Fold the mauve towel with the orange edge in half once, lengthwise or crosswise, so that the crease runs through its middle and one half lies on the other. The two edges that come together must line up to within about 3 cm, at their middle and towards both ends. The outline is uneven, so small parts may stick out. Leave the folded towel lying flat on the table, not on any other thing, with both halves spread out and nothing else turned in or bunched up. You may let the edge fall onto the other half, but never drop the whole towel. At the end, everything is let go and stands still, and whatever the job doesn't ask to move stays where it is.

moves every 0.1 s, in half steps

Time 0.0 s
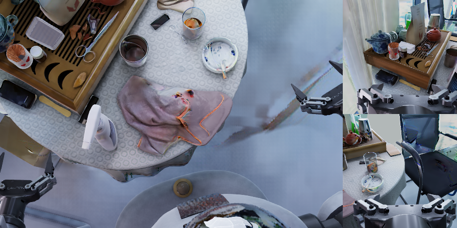C581 R578767320459558570585498552102e605734179 L424764275500555583600500500101e440696127

R482518498487510502491
R463538496475518506491
R445534494474520508484e690382545
R447552476465518503489e715360587
R440556465461520504484e672398617
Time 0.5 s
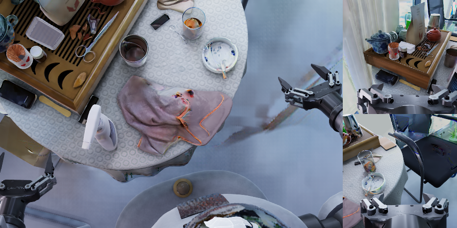C581 R570773321466568565592511537084e627722187 L424764275500555583600500500101e440696127

R438558458458522505489e622446627
R437552456458522505484e571492621
R439538463463520504489e527536602
R443522475470518507484
R446520480474520508489
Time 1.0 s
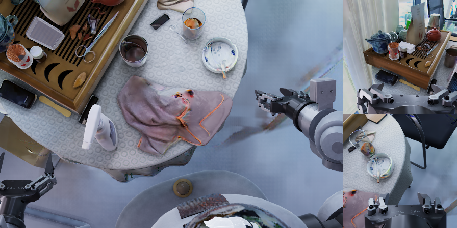C581 R557784311474586545597524510061e640724212 L424764275500555583600500500101e440696127

R448518480474522508484e485556577
R448518478472520508489e495538591
R457520477472518503484
R457518477473520506489
R456516479472522508490e481530570
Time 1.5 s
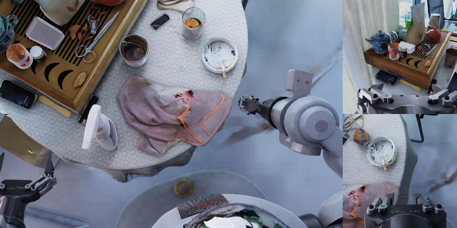C581 R545789304476594526594529483040e633738228 L424764275500555583600500500101e440696127

R461516478470522507495e490516575
R472516484473520504500
R472516484475520506500
R480512489482514504500e506492546
R487510494485512501500e515482549
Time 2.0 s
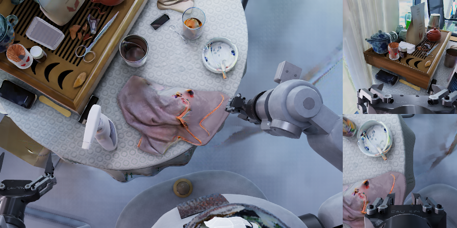C581 R538792299474596509588527461037e630741241 L424764275500555583600500500101e440696127

R490510492485512501500
R490510492484510503500
R491508495487508502500e512482534
R496508499489510503500e517476537
R496508499487510502500
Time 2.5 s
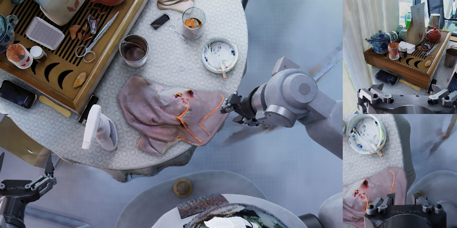C581 R535794297472596499583524450037e632738250 L424764275500555583600500500101e440696127

R497510497485510501500
R492510497487512502500e509482528
R496506499491508501500e522466535
R506504502
R503502503
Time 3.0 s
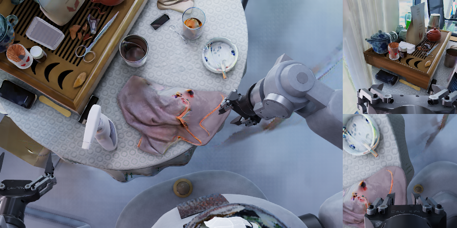C581 R534796296470595493580521444037e634734255 L424764275500555583600500500101e440696127

hold
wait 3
R501504503
R501508504
R500510506e515472524
R500510506e519466532
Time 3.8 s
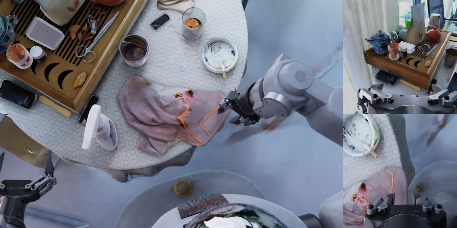C581 R534797297470595493580521444037e635732257 L424764275500555583600500500101e440696127

R506510508
R501512503
R499512502e508482513
R498512499e509480518
R504508501
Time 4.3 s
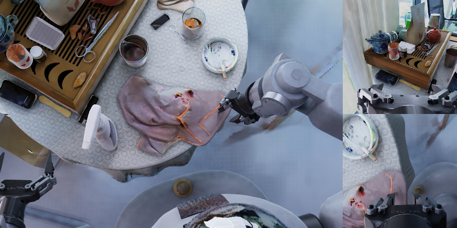C581 R534800298470595493580521444037e637728261 L424764275500555583600500500101e440696127

R500508500
R500510500
R500514500e506490508
R500500500
R500500500
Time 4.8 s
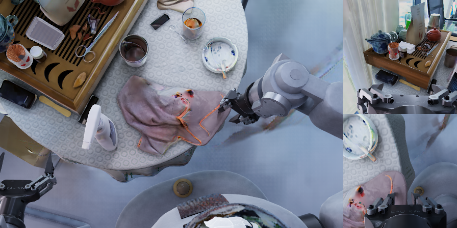C581 R534801298470595493580521444036e638726262 L424764275500555583600500500101e440696127

hold
hold
R500500500500500500464
R500496500500500500464
R503498499500500500476
